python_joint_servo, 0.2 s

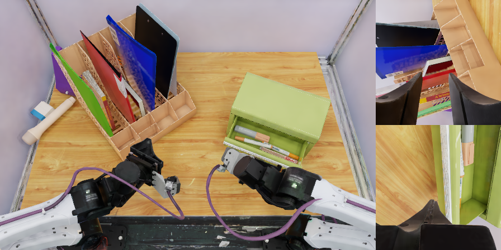R joints 62 52 42 -51 35 -16, 179 -199 150, 69 8 -72, 68 -39 62, 0. L joints -63 41 25 -8 -29 73, 219 129 194, 80 -49 -35, -35 10 -93, 35. Camera -167 7 972, 51 1 -86, 2 -100 -1
right.servo_j([1.084, 0.902, 0.731, -0.897, 0.613, -0.278])
right.gripper.move(0.000)
left.servo_j([-1.092, 0.707, 0.430, -0.132, -0.506, 1.271])
left.gripper.move(0.035)

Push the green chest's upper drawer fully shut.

right.servo_j([1.085, 0.900, 0.736, -0.881, 0.636, -0.267])
left.gripper.move(0.034)
